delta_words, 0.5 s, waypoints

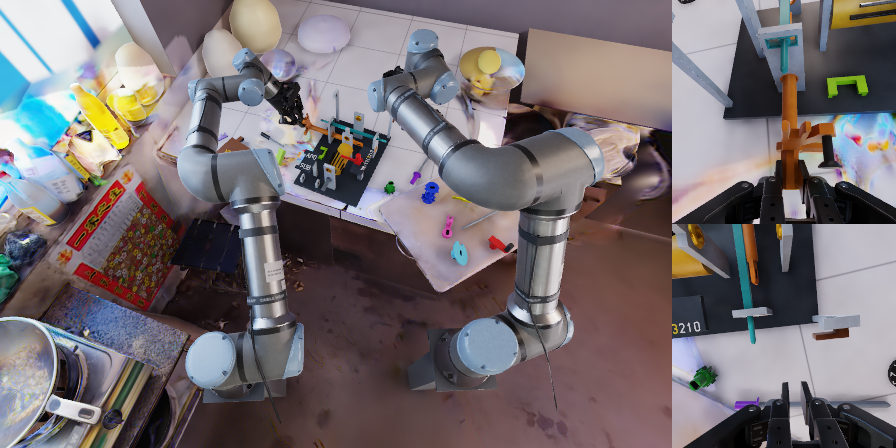R 213 915 847, 1 100 1, 51 -1 86, 15. L -147 1018 965, 52 85 -6, -41 19 -89, 18. Camera 1068, -2 89 47, 100 2 0

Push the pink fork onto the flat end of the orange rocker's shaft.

R right 0 open 1 L right 16 down 3 near 7 tipnear 4 tipleft 2 close 18
